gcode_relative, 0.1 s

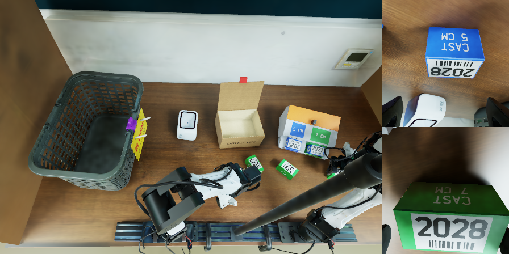R 225 -462 42, -7 6 -100, -24 -97 -4, 96. L 187 103 90, 46 28 -84, -52 85 0, 75. Camera -119 211 940, 54 -3 -84, 0 -100 4

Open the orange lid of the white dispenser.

T1 G91 G1 X0.4 Y0.0 Z11.1 A-0.3 B0.0 C0.1 S95.9
T2 G91 G1 X0.0 Y0.0 Z0.0 A0.0 B0.0 C0.0 S75.6
